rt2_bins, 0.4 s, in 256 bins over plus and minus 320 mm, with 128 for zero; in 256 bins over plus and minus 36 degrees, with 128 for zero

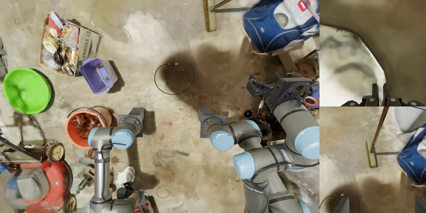R 375 -336 772, 50 2 -87, 1 -100 -1, 87. L -699 386 48, 3 -3 -100, -85 -53 -1, 9. Camera 433 16 1442, -26 5 -97, -1 -100 -5

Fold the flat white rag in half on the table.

0 128 128 128 128 128 128 1 128 128 136 117 121 134 254
